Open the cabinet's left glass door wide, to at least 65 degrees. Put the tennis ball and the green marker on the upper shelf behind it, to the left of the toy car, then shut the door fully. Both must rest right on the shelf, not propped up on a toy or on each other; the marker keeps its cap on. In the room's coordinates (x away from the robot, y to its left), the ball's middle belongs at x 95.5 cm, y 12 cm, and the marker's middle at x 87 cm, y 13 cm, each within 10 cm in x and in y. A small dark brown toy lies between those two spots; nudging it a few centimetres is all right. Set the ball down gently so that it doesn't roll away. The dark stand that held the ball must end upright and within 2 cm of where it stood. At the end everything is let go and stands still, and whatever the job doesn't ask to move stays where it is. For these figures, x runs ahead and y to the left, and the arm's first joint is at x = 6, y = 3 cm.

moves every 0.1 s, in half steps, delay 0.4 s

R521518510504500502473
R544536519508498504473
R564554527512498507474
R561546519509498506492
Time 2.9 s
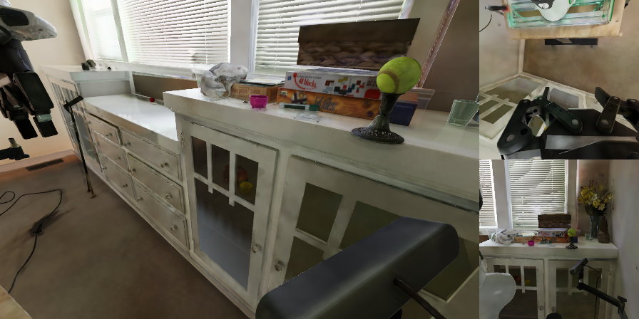C528 R406544340520597487412524541088e387456231

R567548520508498504500
R571548522508496504500
R578554530511496505500
R564544520507496503500
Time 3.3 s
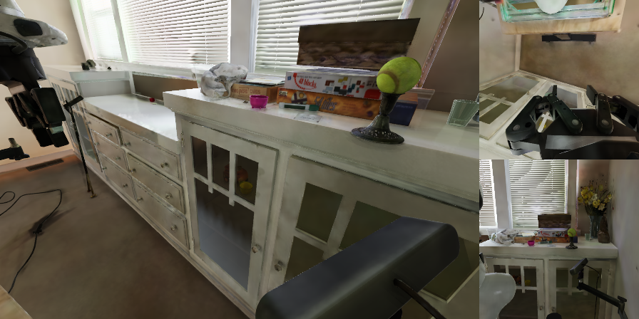C528 R410548343518598491412520542061e387456232

R567548520507498503500
R568550522508498502500
R576556526511496502500
R563546518508496502500
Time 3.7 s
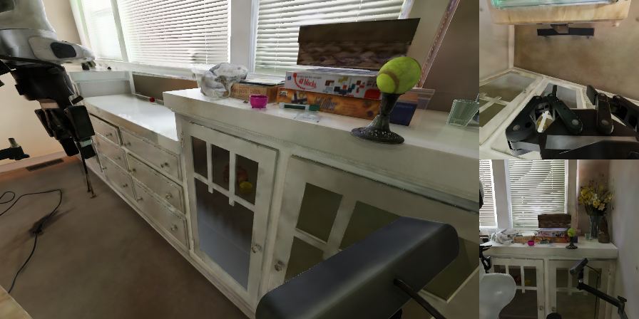C528 R418555346515599496411515543062e388454236

R564550517507496503500
R567552520507498500500
R576558524508498502500
R562548516
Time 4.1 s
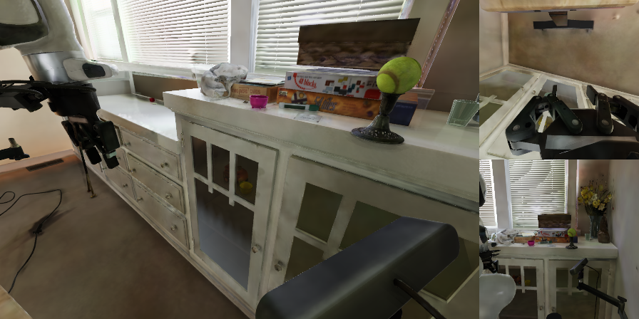C528 R427562350512599501411510543062e391451242

R563552515506498501500
R566556519507498500500
R573560523507498500500
R561550515
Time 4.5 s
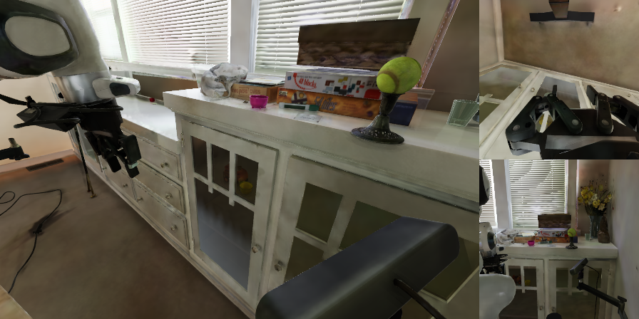C528 R435569353510599506410507544062e394448250

R563554515504498499500
R566556523506500498500
R575560529506500498500
R563548522
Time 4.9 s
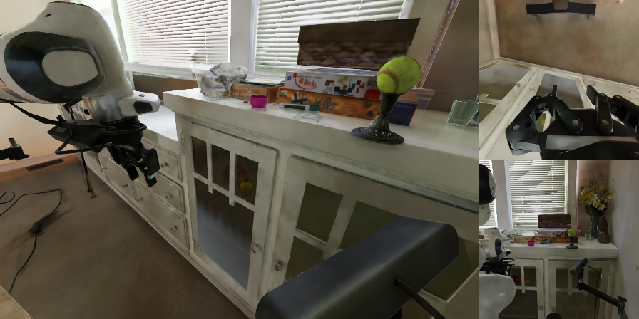C528 R443577356509599510411503545062e400447260

R566554523503500498500
R568558526
R574564527505500497500
R562552521
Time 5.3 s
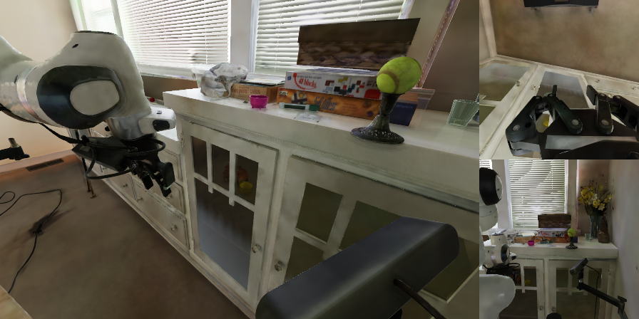C528 R450585358509599514411501546062e407446270

R565558521503500498500
R566560523505502497500
R573566526505502497500
R559554520
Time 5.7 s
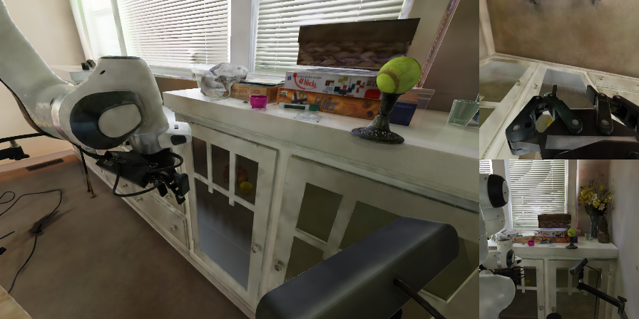C528 R458593361509598516412500548062e415448280

R562560521502502496500
R565562521504502495500
R572568524506502494500
R557556520
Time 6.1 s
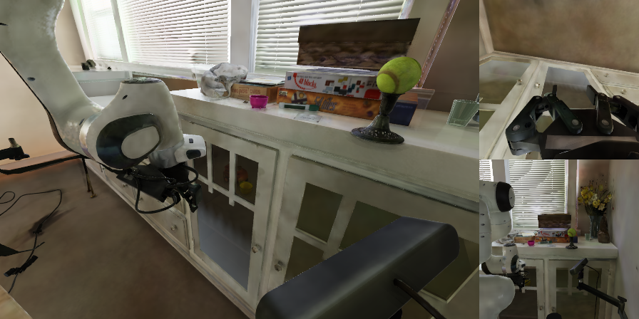C528 R466602363510598518413500549062e423452290

R561560519504500495500
R565562521504502495500
R572568521504502495500
R560554518
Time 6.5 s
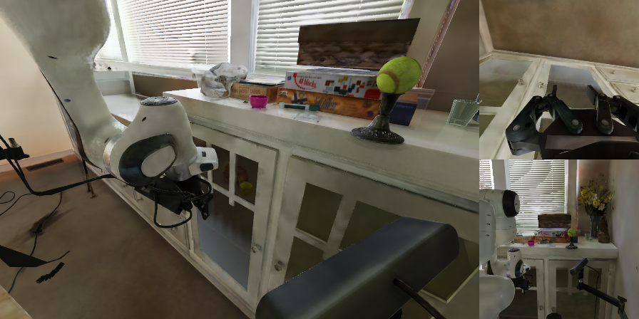C528 R473610365512597520415500552062e431458299

R561560519504500495500
R565562521505502497500
R571568522507502496500
R558554519505500497500
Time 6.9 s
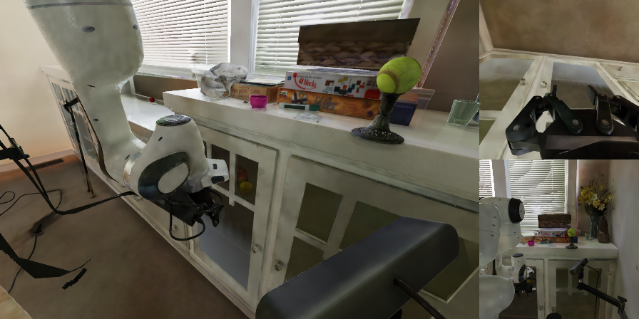C528 R481619367514597521416500554062e438465306

R558560521505500497500
R557562524505502497500
R563568530507502496500
R553554525507500496500
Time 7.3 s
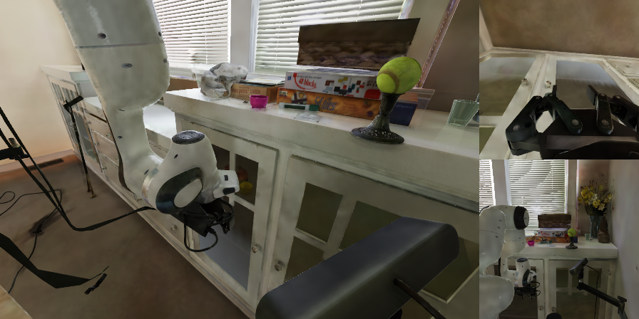C528 R489627369516596522418500557062e445473311

R557560524507502496500
R559564523507502496500
R563564525507502496500
R554554524505500497500
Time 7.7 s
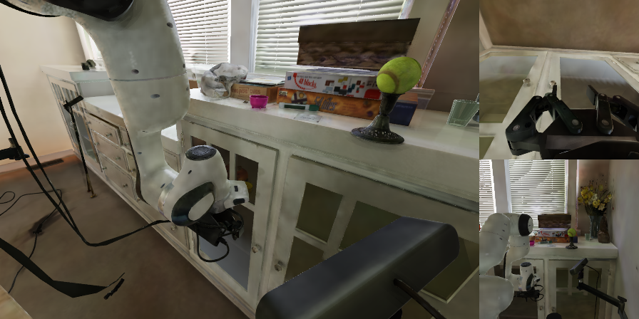C528 R496636371518596523419501559062e451482315

R551550521505500497500
R545542520505500497500
R541536521505500497500
R534530518505498497500
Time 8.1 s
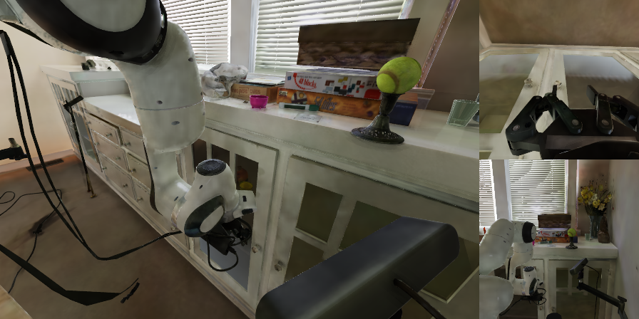C528 R503645373520595525421501561062e456492317

R530526516506498498500
R526520514
R523516513
R521514513504498499500
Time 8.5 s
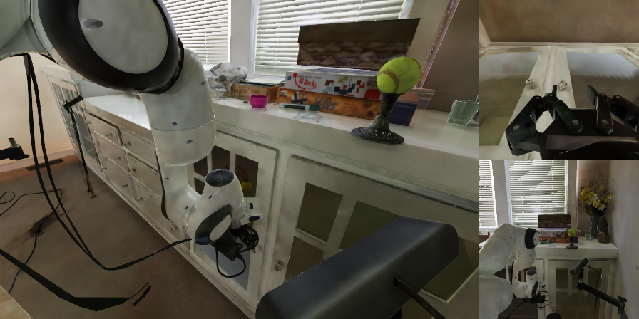C528 R509651375521594525422501563062e460499319

R519514514
R518514512503498498500
R513510513
R511506509
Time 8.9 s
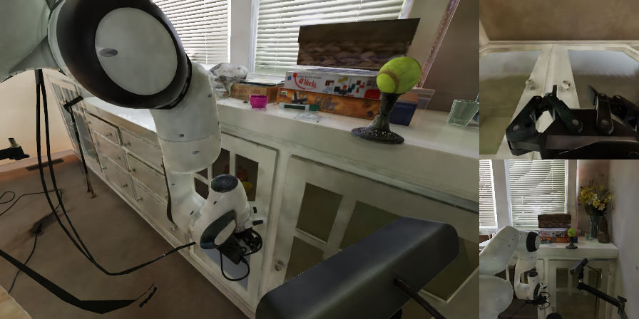C528 R512655376522594526423501563062e462503319

R507502507
R507500507
R506498506
R506498506
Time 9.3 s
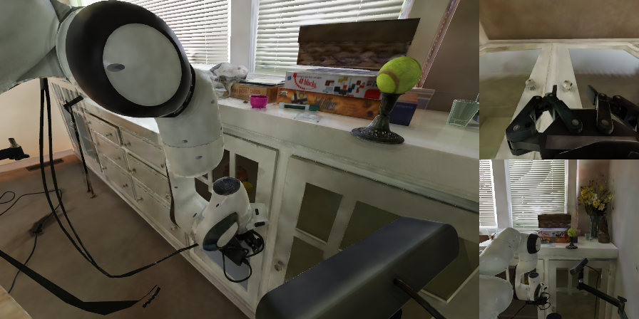C528 R514656376522594526423500564062e462506319

R505500504
R504500502
hold
hold
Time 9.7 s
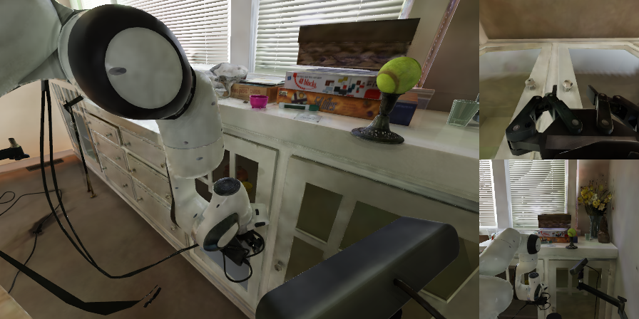C528 R514657377523594527423501564062e463506319

hold
hold
hold
hold
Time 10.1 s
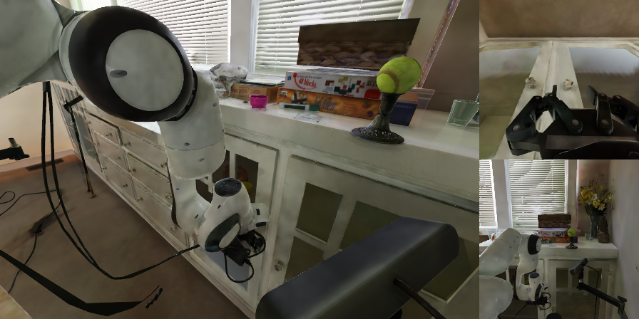C528 R515657377523593528422500563062e463507319

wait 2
R508526512
R517550525
R521566532
R526584538
R531592542
R528580539
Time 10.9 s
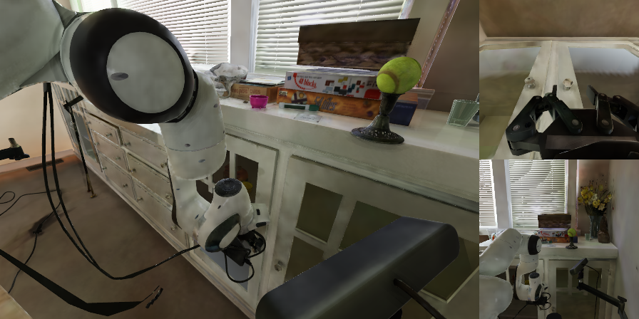C528 R515657378523593528422500563062e464508319

R525572537
R521566532
R514546524
R509528518
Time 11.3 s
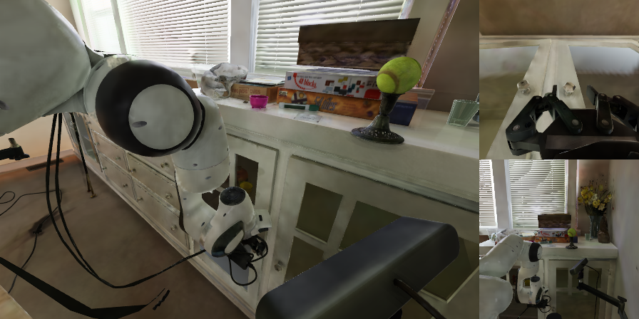C528 R518668382523593528422500563062e465519320

R503514512
R498504508
R497500507497498502460
R496500505498498501460
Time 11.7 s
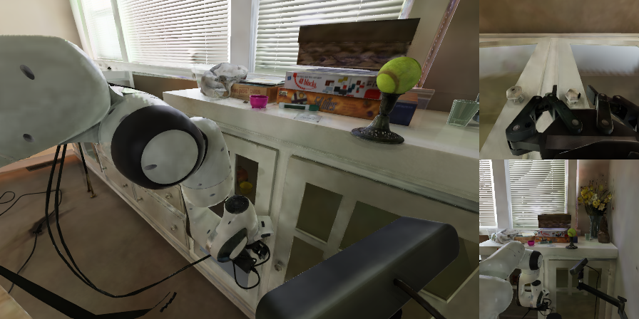C528 R521676385523593529422500563062e465529321

R497500502498500501460
R497500499498500501460
R494500499498500501469
R494500499500500500469
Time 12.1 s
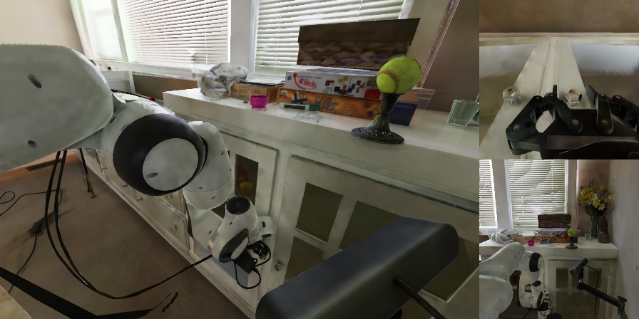C528 R522677386523593529422500563052e465531321

R494500499500500500469
R494500499
R494500499
R494500499
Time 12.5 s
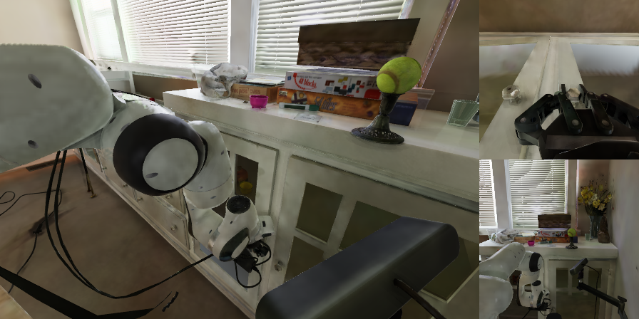C528 R522677387523593528422500562031e465531321

R494500499
R479500483498504501490
R463500467498510501490
R442500445498516504490
R420500428496520505490
R422500430494520506490
R411500425493520507490
R405500424493522507490
R409500429493518507490
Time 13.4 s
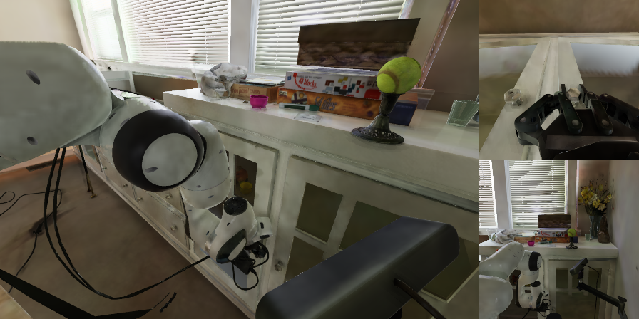C528 R520677384524593528424500564031e464530322

R402500429493520507490
R396500428494520509490
R409500440493516507490
R410500445493514507490
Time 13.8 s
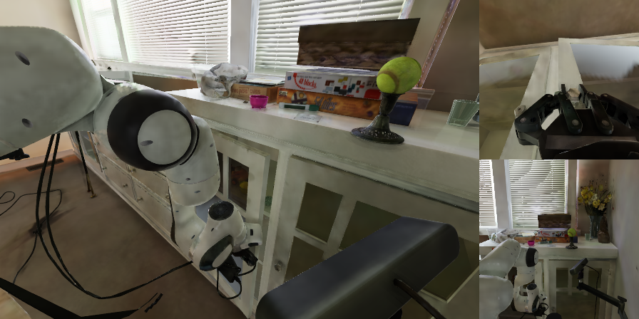C528 R512677377526593525430500571031e461526325

R416498450493514507490
R426498458494512506490
R431498462496510505490
R440498468496508505490
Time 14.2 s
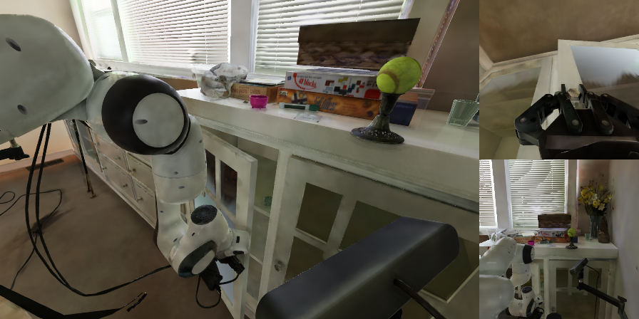C528 R501677369526594522437500577031e457522328

R445498472496508505490
R453498476496508505490
R457498479498506504490
R462498482498504504490
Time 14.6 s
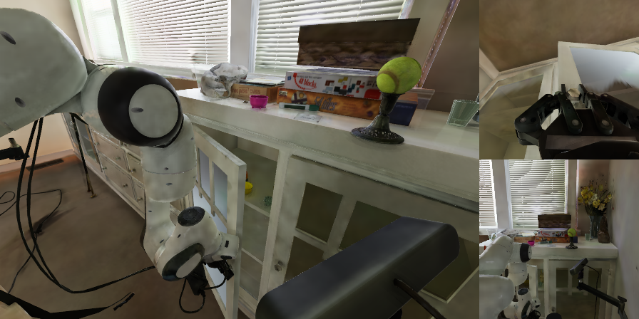C528 R494678364526595519441500581031e454520331

R475498488
R484498494
R493498497499500503490
R493498497
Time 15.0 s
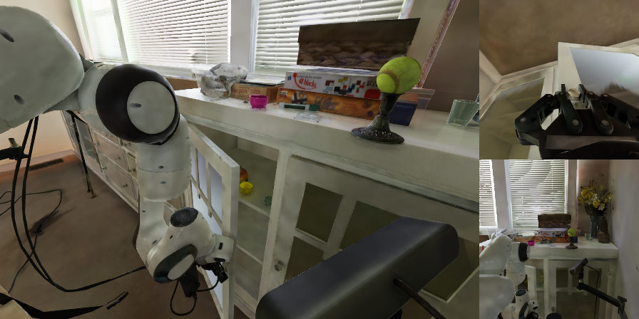C528 R490678362526595518443500582031e452520332

R493498497
R493498497
R493498497
R493498497
R493498497
R493498497
R493498497
R493498497
R493498497
R493498497
R493498497
R493498497
R493498497
R494498499
R498500501
R498500501500500500518
R498500501500500500518
R498500501500500500518
R498498501500500500512
